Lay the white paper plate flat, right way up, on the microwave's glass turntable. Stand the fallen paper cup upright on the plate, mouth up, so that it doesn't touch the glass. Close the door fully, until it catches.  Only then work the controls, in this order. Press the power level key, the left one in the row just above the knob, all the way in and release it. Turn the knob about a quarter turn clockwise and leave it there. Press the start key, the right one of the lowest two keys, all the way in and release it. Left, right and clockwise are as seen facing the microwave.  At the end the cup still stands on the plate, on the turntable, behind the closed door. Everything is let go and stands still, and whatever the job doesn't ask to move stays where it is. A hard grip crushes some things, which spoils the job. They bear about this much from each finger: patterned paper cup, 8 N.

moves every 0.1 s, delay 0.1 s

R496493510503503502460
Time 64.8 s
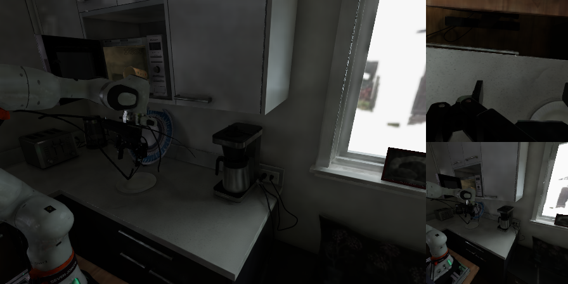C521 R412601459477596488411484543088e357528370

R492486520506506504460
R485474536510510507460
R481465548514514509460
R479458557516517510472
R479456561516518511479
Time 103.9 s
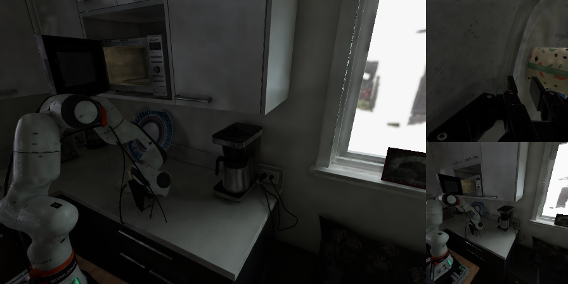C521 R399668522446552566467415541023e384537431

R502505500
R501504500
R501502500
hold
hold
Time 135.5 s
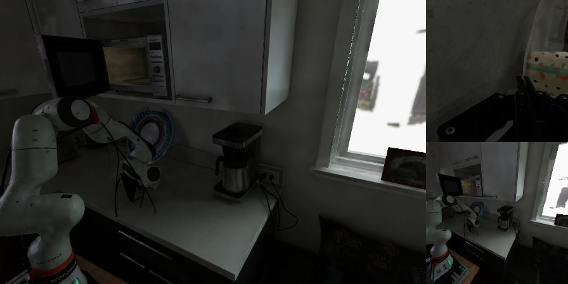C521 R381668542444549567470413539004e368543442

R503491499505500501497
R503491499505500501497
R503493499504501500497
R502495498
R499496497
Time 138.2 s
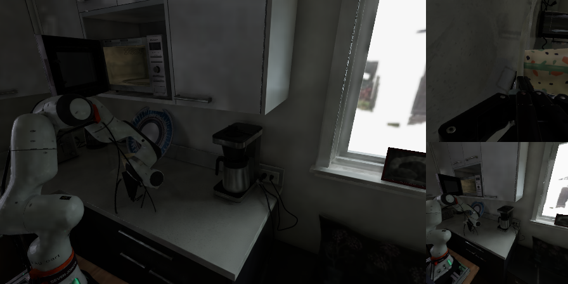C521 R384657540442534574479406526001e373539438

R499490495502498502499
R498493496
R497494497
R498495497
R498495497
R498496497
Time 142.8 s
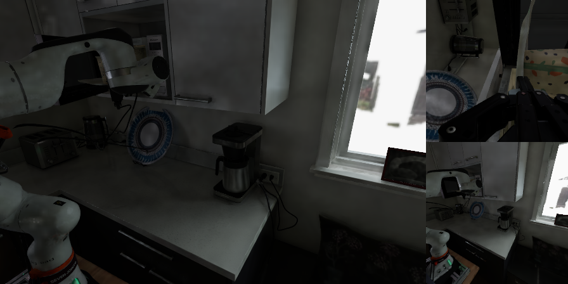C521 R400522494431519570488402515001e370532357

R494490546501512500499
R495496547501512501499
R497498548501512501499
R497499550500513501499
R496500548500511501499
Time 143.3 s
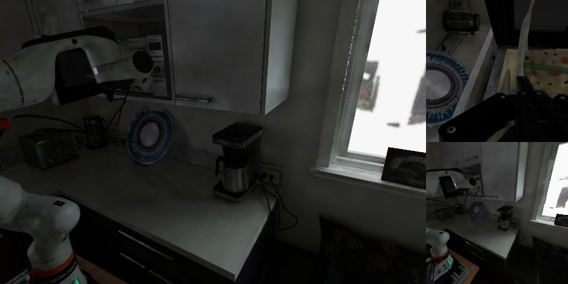C521 R396518508443519580489402516001e367531359

R497500543500510501499
R499500538500508501499
R500500533500507501499
R501499528500506502499
R501499525500505502499
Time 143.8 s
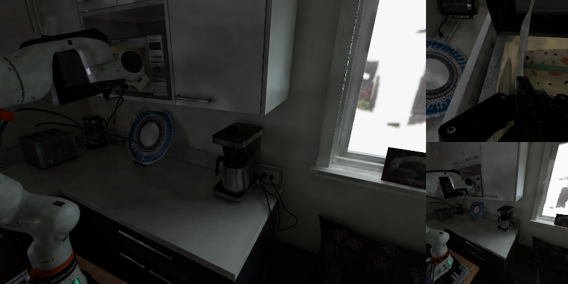C521 R394519518452520585491402518001e365530362

R500499524500504502499
R500499525500504501499
R500499526501504501499
R500499526501504501499
R500499523500504501499
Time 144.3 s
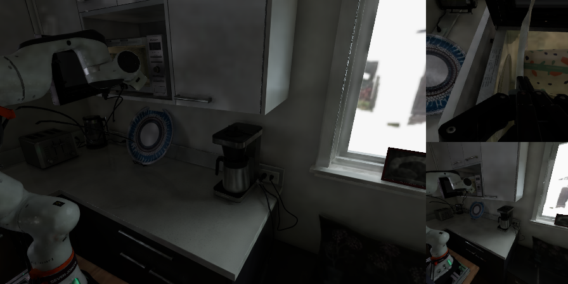C521 R394519521455520587492402518001e364530363

R501499520
R501499518
R502498517
R502499516
R502499515
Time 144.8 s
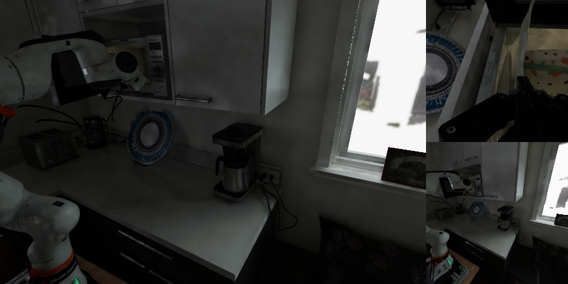C521 R394519523457520588493402518001e364529365

R502498512
R502497508
R501496504
R500497500
R499498497
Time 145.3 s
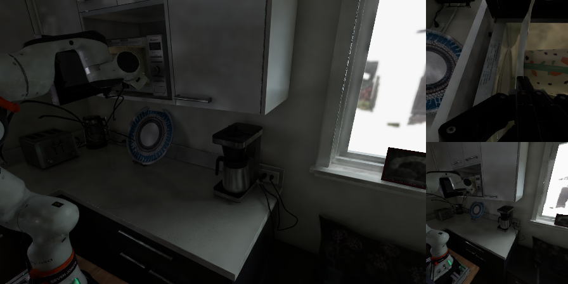C521 R394519528458520589494402519001e363528369

R499499496
R499500496
R499501496
R499501496
R499501496
R499501496
R499501496
R499501496
R499501496
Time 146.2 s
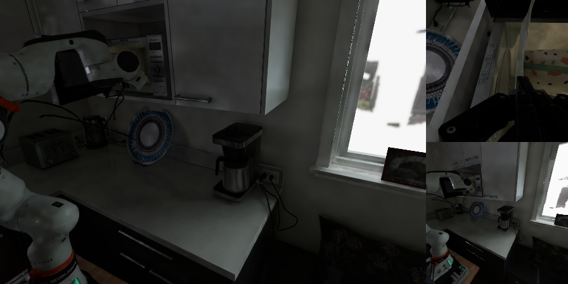C521 R395518528458519589493402518001e363528369

R498501497
R498502497
R498502498
R499501499
hold
hold
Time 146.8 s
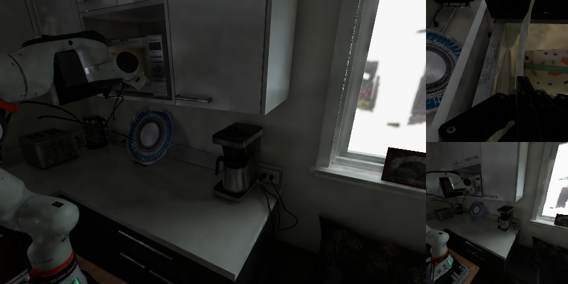C521 R394519527458519589493402518001e363528368

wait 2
R501499508500502500499
R502500514500504500499
R505500526500509500499
R507501537500513500499
R509502549499516500499
R510504557499518501499
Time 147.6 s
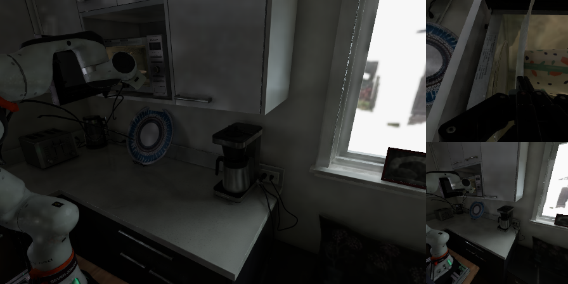C521 R395518530465518592494402517001e363528369

R510502551498515501499
R512499553499515502499
R515496556499517502499
R514494549500515502499
R513496549499514502499
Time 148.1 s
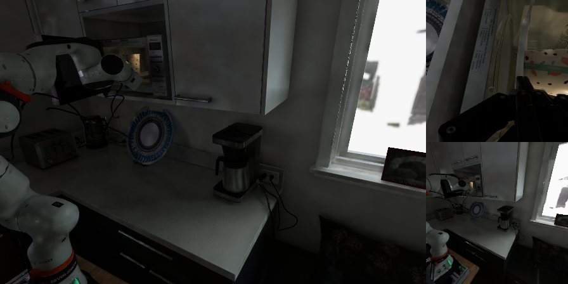C521 R398520545483519597497402519001e363526379

R513497549498514502499
R513497539498511501499
R512498536497510501499
R511499533497509501499
R511499529496508501499
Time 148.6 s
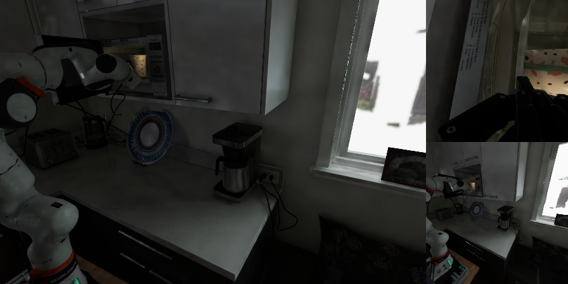C521 R400522556496521598500402521001e363525389

R509501527496507501499
R507502524495505501499
R507503522495504501499
R506503519495503501499
R505504518494502501499
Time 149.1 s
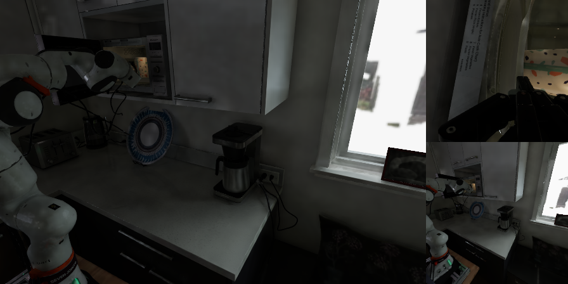C521 R402524561501528596501404528001e363525394

R504504516494501501499
R503505516493501501499
R503508516493501501499
R503511516492501502499
R504512516494501502499
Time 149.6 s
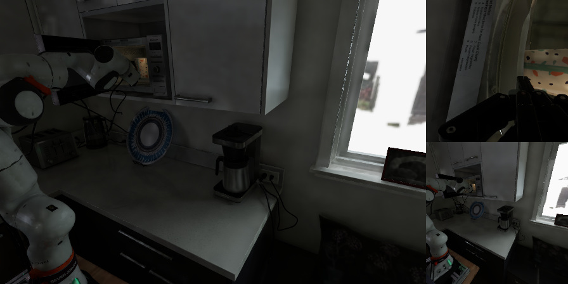C521 R402524562502534594501406534001e363525396

R504512516495501502499
R504512515496501501499
R504512515496501501499
R504512514496500501499
R504511514496500502499
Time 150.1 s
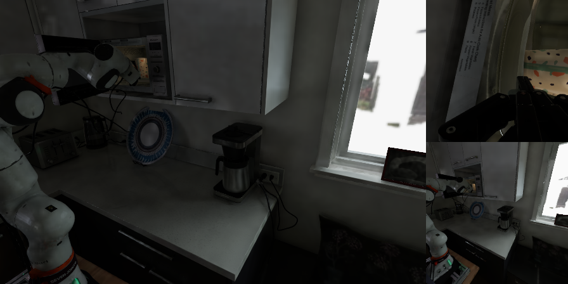C521 R402525562503536593501407536002e363525397

R504510513497500502499
R503507510
R501504506
R499501502
R498500498
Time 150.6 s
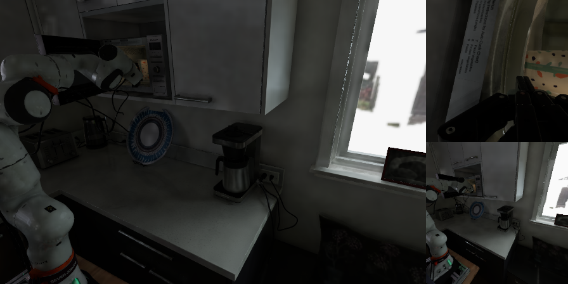C521 R403528567502538592503408538003e365525401

R498499496
R498499496
R498499496
R498499496
R498499496
R498498496
R498498496
R498499496
R498499496
R498499497
R499499497
R500499497
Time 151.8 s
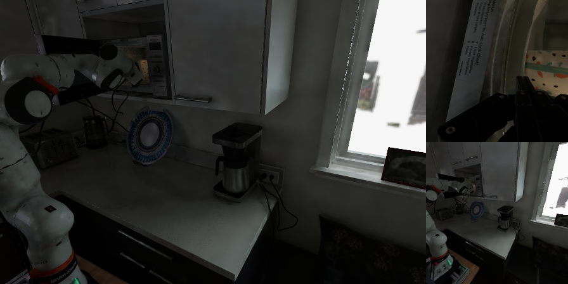C521 R403528566502539592503408539003e365525401

hold
hold
hold
hold
hold
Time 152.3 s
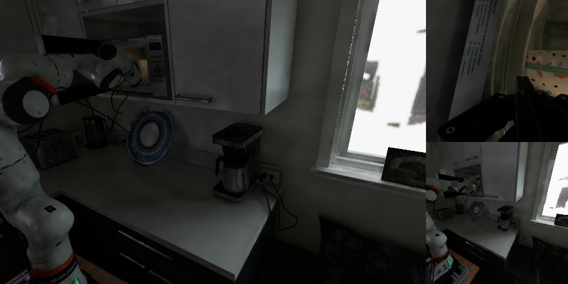C521 R402527566502539592503408539003e364525400

hold
R501500501501501500514
R501500501501501500508
R501500501501501500508
hold
hold
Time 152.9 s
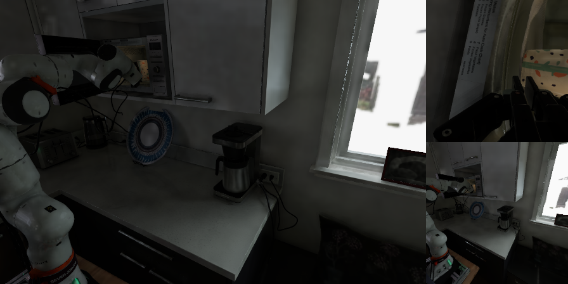C521 R403528565502539592503408539011e364525400

R500498501
R500498501
R500498501
R500498501
R500498501
R500498501
R500496494
R499493486
R498490478500498500500
R496487471500497500500
R491484462499491499500
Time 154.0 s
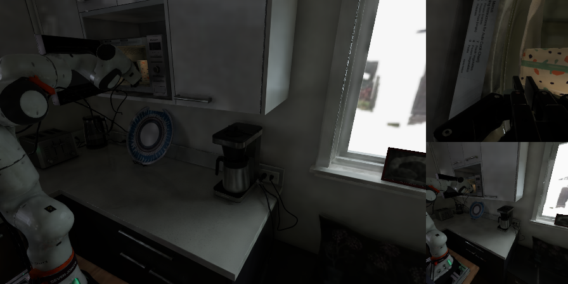C521 R403526564503538592504407538011e363525398

R485482455499486499500
R485483458499486499500
R483483457499487498500
R481483458499488496500
R478483457499487496500
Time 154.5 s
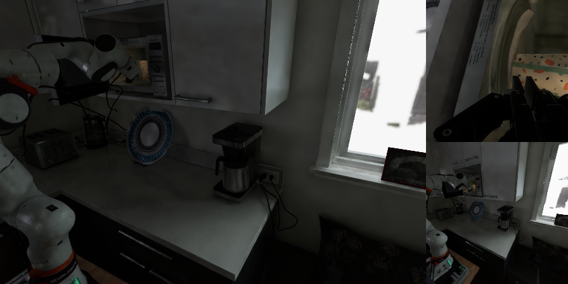C521 R399520550492539592499408539011e360525387

R481487465500490496500
R482486463499491496500
R481486462499493494500
R479484458498493493500
R484487464498494493500
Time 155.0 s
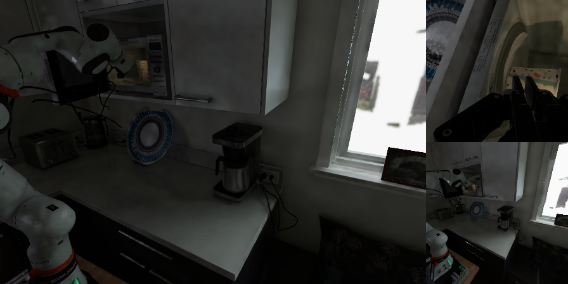C521 R392513538484541590493409540011e357526378

R486488462497496492500
R487488460496497491500
R486487457495498491500
R490490463496499493500
R490488462496500493500
